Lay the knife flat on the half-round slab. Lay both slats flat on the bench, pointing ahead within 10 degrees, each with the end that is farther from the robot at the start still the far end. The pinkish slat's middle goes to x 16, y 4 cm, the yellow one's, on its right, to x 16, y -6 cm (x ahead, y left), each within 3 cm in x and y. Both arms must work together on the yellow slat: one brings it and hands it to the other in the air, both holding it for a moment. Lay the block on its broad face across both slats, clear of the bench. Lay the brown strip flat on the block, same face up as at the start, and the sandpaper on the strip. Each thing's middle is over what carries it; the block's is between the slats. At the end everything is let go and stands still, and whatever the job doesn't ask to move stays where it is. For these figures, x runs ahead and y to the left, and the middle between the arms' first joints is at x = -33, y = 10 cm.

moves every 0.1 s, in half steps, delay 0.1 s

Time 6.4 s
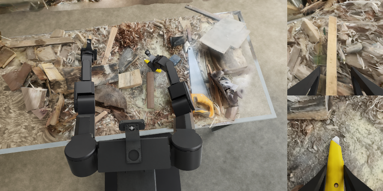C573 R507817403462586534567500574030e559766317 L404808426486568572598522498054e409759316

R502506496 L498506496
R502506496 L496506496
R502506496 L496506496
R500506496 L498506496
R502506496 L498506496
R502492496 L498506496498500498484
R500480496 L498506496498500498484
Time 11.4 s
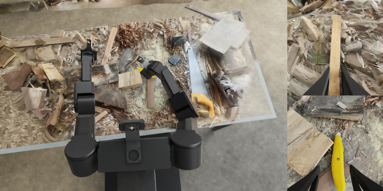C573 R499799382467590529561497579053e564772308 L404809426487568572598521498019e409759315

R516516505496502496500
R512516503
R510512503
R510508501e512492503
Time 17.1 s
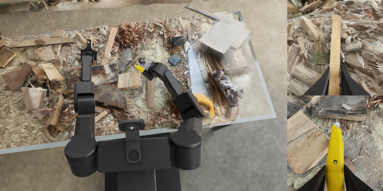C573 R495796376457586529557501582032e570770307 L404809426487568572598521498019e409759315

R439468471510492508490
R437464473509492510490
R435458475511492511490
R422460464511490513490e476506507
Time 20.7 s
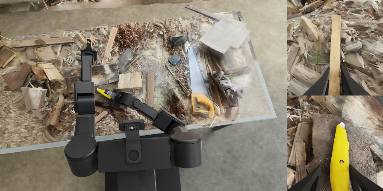C573 R442800339432567530540499592051e545785294 L404809426487568572598521498019e409759315

R501496516
R501496516
R501494516
R501496516
R501496516
R501496516
R501496516
R501496516
R503496516
R507476512 L502494502
R511454511 L502488506
R531440516504510502523 L501476510
R549436522504520504523 L501466514
R569454530502530500512 L501452518
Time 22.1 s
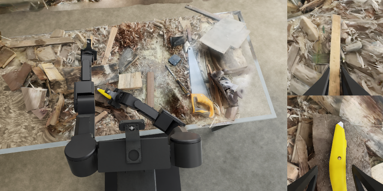C573 R447795340437570533547500588072e546785293 L404808426487570570598521498019e409759316

R573472528500534500500 L501440520
R545478518502520502500 L503446520508502500490
R547478520504520500500 L507434522510502501490
R563476529502530498500 L513424521510502499490
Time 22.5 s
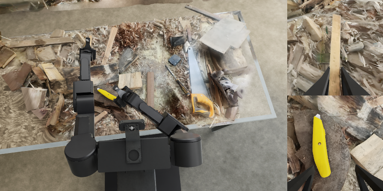C573 R458795342446572543563501578073e550787287 L403805425485573567598521498019e408758316

R547478522502520502500 L515428525512502499490
R549480522502522502500 L515428519512502501490
R565478529502532500500 L518424509508504498490
R547478520502520500500 L517428515512504499490
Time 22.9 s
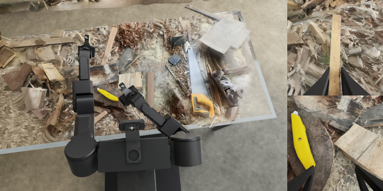C573 R469795345457574551577502564073e552789283 L403797425486573567598521498019e408759315

R547480518502520500500 L513432517514502501490
R563480529502532498500 L516438509508502500490
R575488528500536498500 L517444511510504501490
R571492526500534500500 L513454515512504499490
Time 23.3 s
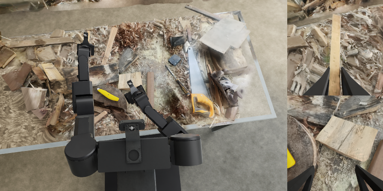C573 R481796348469577555588501547073e553790278 L404791426485571569598521499019e408759314

R573496524500536500500 L511470511508502498490
R573500524502536500500 L511472511508502498490
R569504522502536502500 L513472511508502500490
R563508521500534502500 L513472511508502500490
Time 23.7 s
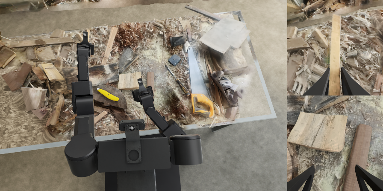C573 R495799350485579560597501523073e554791273 L404790426486571569598521499019e408760314

R539500518500522500500 L513478511506504500490
R531504518502520500500 L512486509
R527504519502522502500e477506489 L510492504
R529510515500520502500 L510494504
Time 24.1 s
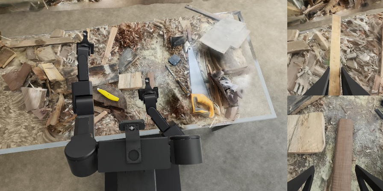C573 R503802352495580560600500509073e553792270 L404788426486569571598521499019e408760314

R517502515500514504500 L506494502
R511500517502508500500 L504496502
R505500518 L504496502
R503504518
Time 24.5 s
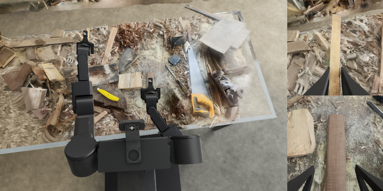C573 R506806353500580559600499501073e551793267 L404787426486569571598521499019e408760314

R503504516
R503504514
R505502514
R505502514
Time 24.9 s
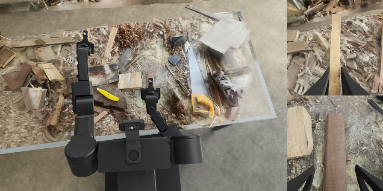C573 R507808353500580560600500501073e551793267 L404787426486569571598521499019e408760314

R505496514
R503492512
R503488514
R503488514
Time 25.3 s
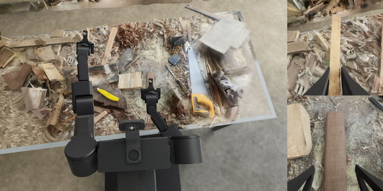C573 R507810353500580559600500501073e551793267 L404787427486569571598521499019e408760314

R503488514
R503488514
R501490510
R500490508
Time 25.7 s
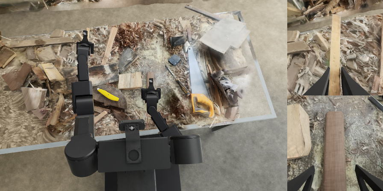C573 R507810354500581559600500500073e551793267 L404787427486569571598521499019e408760314

R500490508
R500494504
R500496502
hold
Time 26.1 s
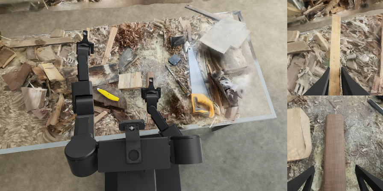C573 R507809355500580560600500500073e551792267 L404787427486569571598521499019e408760314

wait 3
R502514508
R501524516500502500500
R503530514498504500500
R502524508
R496520502
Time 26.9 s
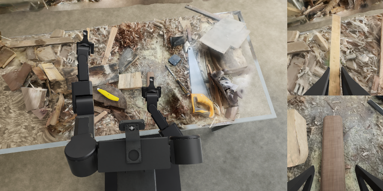C573 R508812357500579561600500499073e551792268 L404787427486569571598521499019e408760314

R494520502
R494520502
R496520500
R496520502
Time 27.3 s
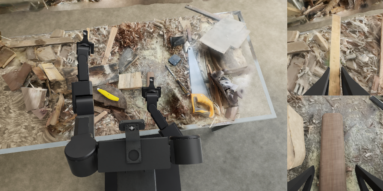C573 R508814358501579561600500499073e551792268 L404787427486569571598521499019e408760314

R496518500
R496514498
R494510498
R494508498498500500460
